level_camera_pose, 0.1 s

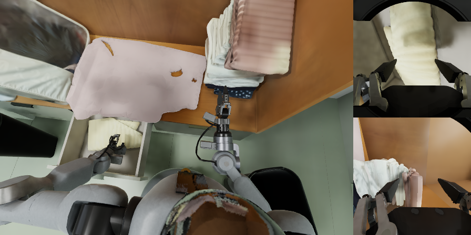R 185 655 330, 1 -26 97, -4 -97 -26, 96. L -372 1145 204, 0 86 50, -23 49 -84, 98. Camera 1280, 0 95 30, 100 0 0
R546664333501474597496403474096 L407786301500586550477549416098

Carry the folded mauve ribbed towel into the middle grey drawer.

R553661333508476597497403476097 L407786301500586551477549416098
